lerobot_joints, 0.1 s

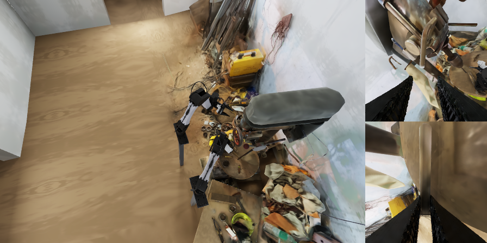R joints 48 167 95 23 29 112, 438 113 28, 75 9 -66, -63 -21 -75, 19. L joints 25 119 47 66 77 54, 423 249 354, 60 -80 -2, -55 -40 -73, 48. Camera -166 -408 1599, 13 48 -87, 96 -27 0
{"right_j1.pos": 47.7, "right_j2.pos": 167.0, "right_j3.pos": 95.2, "right_j4.pos": 23.4, "right_j5.pos": 28.5, "right_j6.pos": 111.7, "right_grip.pos": 20, "left_j1.pos": 24.5, "left_j2.pos": 119.4, "left_j3.pos": 46.9, "left_j4.pos": 65.6, "left_j5.pos": 77.2, "left_j6.pos": 54.0, "left_grip.pos": 51}

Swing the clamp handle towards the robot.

{"right_j1.pos": 47.7, "right_j2.pos": 167.2, "right_j3.pos": 95.1, "right_j4.pos": 23.7, "right_j5.pos": 29.6, "right_j6.pos": 111.6, "right_grip.pos": 0, "left_j1.pos": 24.0, "left_j2.pos": 117.3, "left_j3.pos": 47.5, "left_j4.pos": 66.6, "left_j5.pos": 78.2, "left_j6.pos": 55.1, "left_grip.pos": 50}
